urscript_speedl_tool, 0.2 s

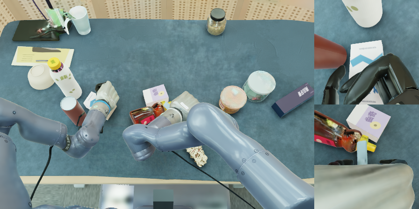R 49 813 384, -38 86 33, 67 1 74, 52, tips -15 88 127, -25 132 143, -35 75 101, -46 77 80, -64 76 77. L -243 843 423, -53 85 6, 49 25 84, 80, tips 5 76 139, 15 146 146, 28 73 101, 37 82 77, 52 86 66. Camera 872, -2 90 44, 100 2 0

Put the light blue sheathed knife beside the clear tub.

speedl(in_tool([-0.007, 0.000, 0.042, 0.00, 0.00, 0.00]), a=5) # right
rq_move(134) # right
set_thumb([0.000, 0.000, 0.000]) # right
set_index([0.000, 0.000, 0.000]) # right
set_middle([0.000, 0.000, 0.000]) # right
set_ring([0.000, 0.000, 0.000]) # right
set_little([0.000, 0.000, 0.000]) # right
speedl(in_tool([0.000, 0.000, 0.000, 0.00, 0.00, 0.00]), a=5) # left
rq_move(25) # left
set_thumb([0.000, 0.000, 0.000]) # left
set_index([0.000, 0.000, 0.000]) # left
set_middle([0.000, 0.000, 0.000]) # left
set_ring([0.000, 0.000, 0.000]) # left
set_little([0.000, 0.000, 0.000]) # left
